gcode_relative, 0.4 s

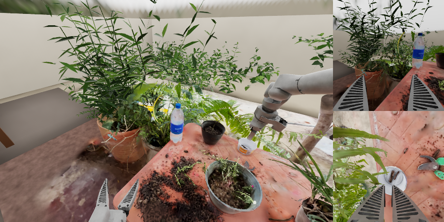R 643 -477 118, 23 -9 -97, -71 67 -22, 18. L 358 209 136, 99 0 -14, 0 -100 0, 119. Base. Camera 50 24 685, 84 0 -54, 0 -100 0

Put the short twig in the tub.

T1 G91 G1 X-2.6 Y-4.5 Z-0.3 A0.0 B0.1 C-0.5 S18.3
